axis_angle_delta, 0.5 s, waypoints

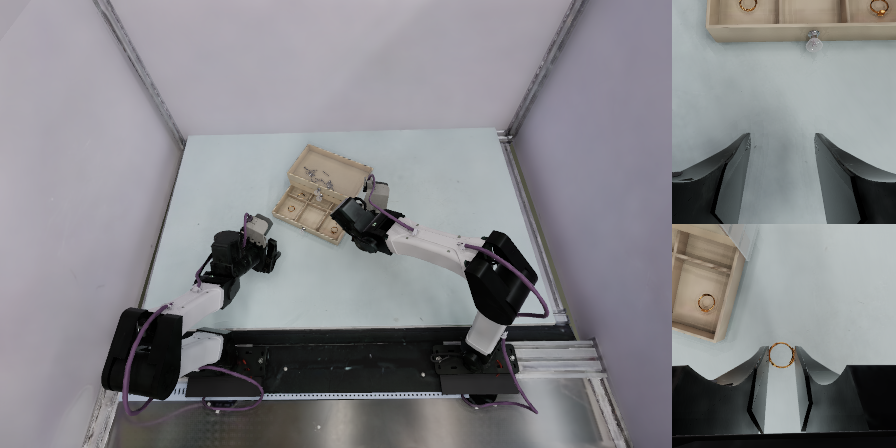R 311 -56 111, 70 -9 -71, -17 -98 -4, 20. L 290 214 60, 76 -41 -50, -48 -88 0, 52. Camera -177 4 972, 51 2 -86, -1 -100 -3

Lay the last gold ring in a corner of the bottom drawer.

right position: 7.4 8.5 -2.1; rotation: -0.15 -0.52 -0.84 16.2; gripper: 0.0
left position: 0.0 0.0 0.0; rotation: -0.19 -0.98 0.02 0.1; gripper: 5.2
